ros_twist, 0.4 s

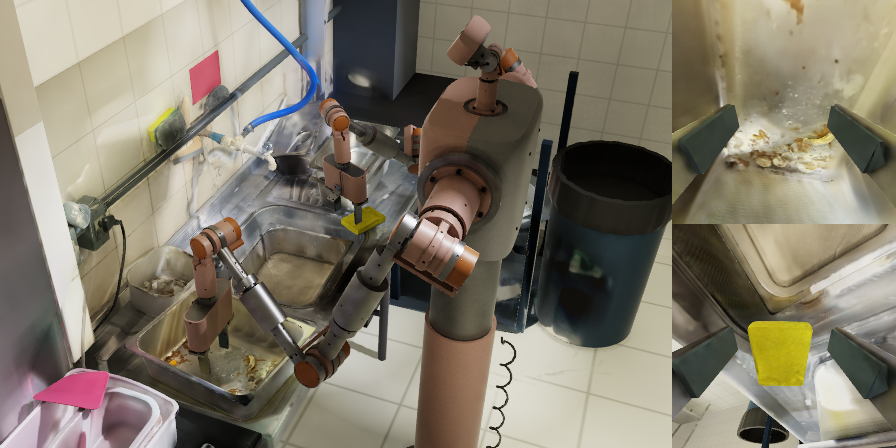R 381 -210 60, -5 -9 -99, 89 -46 -1, 78. L 448 422 57, -1 1 -100, 3 -100 -1, 78. Camera -251 1455 1240, 31 -77 -56, -93 -37 0

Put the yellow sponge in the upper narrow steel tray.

right_twist: {linear: {x: -0.008, y: -0.005, z: -0.039}, angular: {x: 0.00, y: 0.01, z: -0.01}}
right_gripper: {position: 0.078}
left_twist: {linear: {x: 0.000, y: 0.000, z: 0.000}, angular: {x: 0.00, y: 0.00, z: 0.00}}
left_gripper: {position: 0.078}
